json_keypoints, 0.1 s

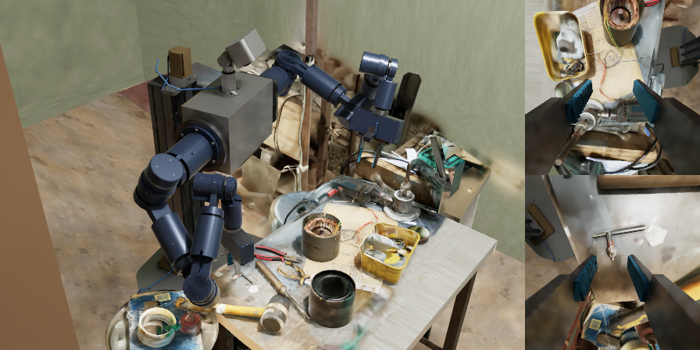R 259 -321 60, -3 6 -100, 87 -50 -6, 37. L 497 139 240, -6 -34 -94, -99 17 0, 51. Base. Head 5 58. Camera 940 -1459 1295, -38 73 -56, 89 46 0
{"right": {"points": [263.1, -329.1, 179.2, 234.3, -307.2, 61.3, 283.6, -335.5, 57.7]}, "left": {"points": [503.4, 179.8, 352.2, 461.7, 144.5, 239.7, 531.5, 132.7, 239.8]}, "base": [0.0, 0.0, 0.000], "head": [0.086, 1.012]}

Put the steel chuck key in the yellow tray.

{"right": {"points": [261.6, -327.1, 167.2, 234.9, -307.4, 48.8, 281.6, -333.2, 46.1]}, "left": {"points": [503.4, 179.7, 352.3, 461.7, 144.4, 239.8, 531.4, 132.6, 239.8]}}
